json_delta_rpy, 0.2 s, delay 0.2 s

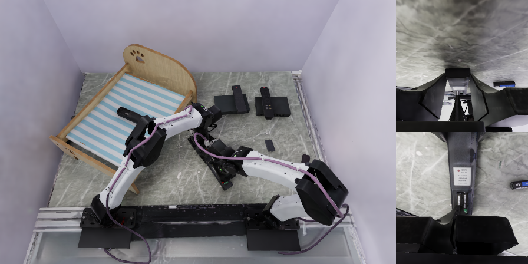R 157 -126 41, 27 16 -95, 52 -86 0, 0. L 253 -73 17, -19 -13 -97, 52 -85 1, 41. Camera -168 -15 958, 50 -1 -86, 1 -100 2

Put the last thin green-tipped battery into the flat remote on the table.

{"right": {"position": {"x": 0.5, "y": -1.3, "z": -5.7}, "rotation": {"roll": -0.2, "pitch": -0.1, "yaw": -0.4}}, "left": {"grip": 0.00}}
